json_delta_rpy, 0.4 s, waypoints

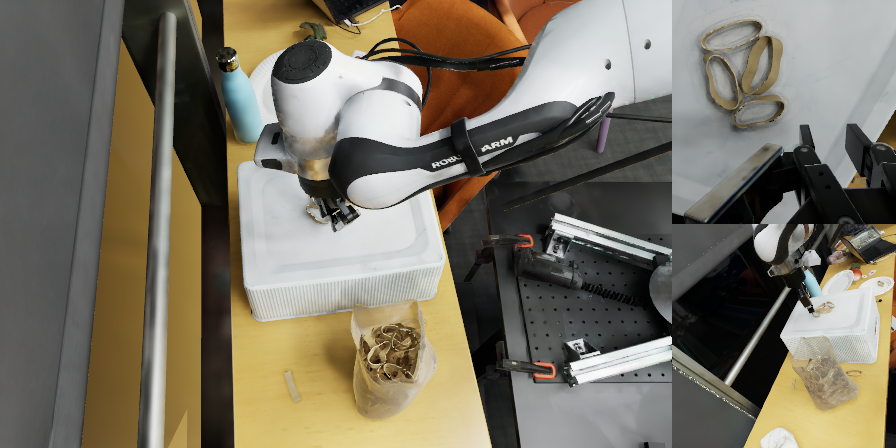R 678 -49 233, -10 5 -99, -60 79 10, 31. Camera 656 355 1009, 2 -45 -89, -100 -4 0

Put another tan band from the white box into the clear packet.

{"arm": {"position": {"x": 26.2, "y": -40.0, "z": -26.2}, "rotation": {"roll": -1.9, "pitch": -4.0, "yaw": 16.8}}}
